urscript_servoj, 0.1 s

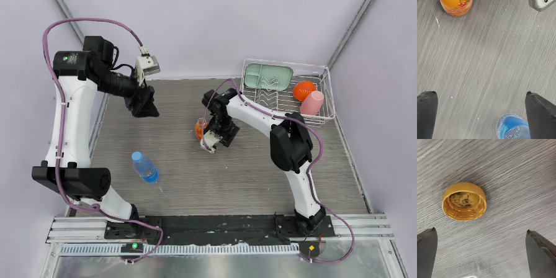R joints 39 127 109 -69 -3 -109, 365 -34 72, -1 8 -100, 52 85 6, 62. L joints -3 97 119 -90 44 53, 311 192 333, 24 -71 -66, -92 -39 8, 61. Camera -115 16 852, 50 2 -87, -1 -100 -2
servoj([0.6872, 2.2166, 1.8989, -1.2092, -0.0545, -1.9029]) # right
rq_move(73) # right
servoj([-0.0588, 1.6871, 2.0824, -1.5701, 0.7649, 0.9208]) # left
rq_move(76) # left

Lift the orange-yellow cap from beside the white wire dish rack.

servoj([0.6689, 2.2662, 1.9680, -1.2873, -0.0172, -1.9592]) # right
rq_move(74) # right
rq_move(74) # left
